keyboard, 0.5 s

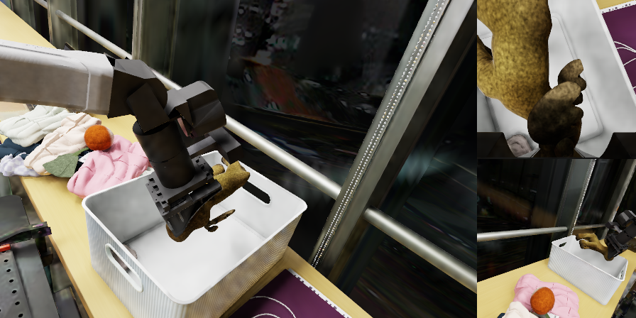R -37 372 402, 39 89 22, 51 -2 -86, 34. Camera 551, 10 48 87, 98 -21 0

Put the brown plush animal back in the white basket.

> d3 f60 s3 k2 e1 j4 x34
